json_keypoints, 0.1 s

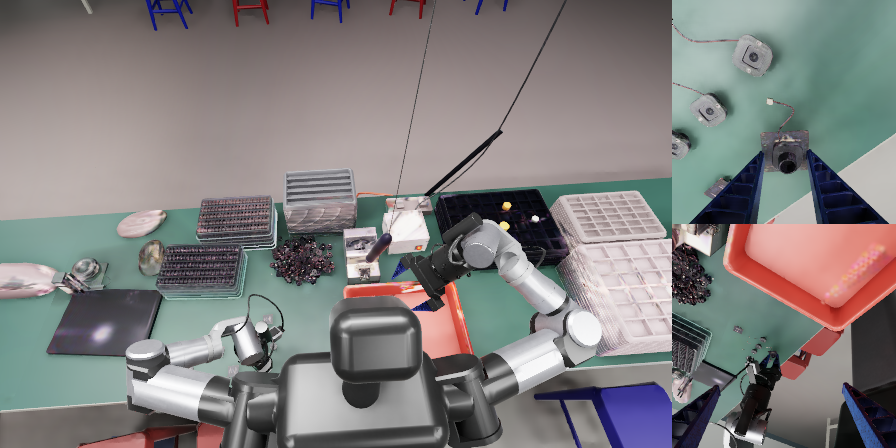R 285 -165 362, 0 49 -87, -86 -44 -25, 99. L 192 300 34, 0 0 -100, -70 -72 0, 37. Camera -107 40 1315, 56 -2 -83, -7 -100 -2
{"right": {"points": [285.0, -224.4, 466.5, 337.0, -139.4, 376.8, 233.9, -191.5, 347.1]}, "left": {"points": [192.3, 300.0, 154.1, 171.9, 279.4, 34.3, 211.7, 320.2, 34.0]}}

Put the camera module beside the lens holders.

{"right": {"points": [285.0, -224.4, 466.4, 337.3, -139.2, 376.7, 233.0, -191.9, 346.9]}, "left": {"points": [189.2, 311.2, 141.1, 175.1, 298.2, 21.1, 202.6, 325.9, 21.2]}}
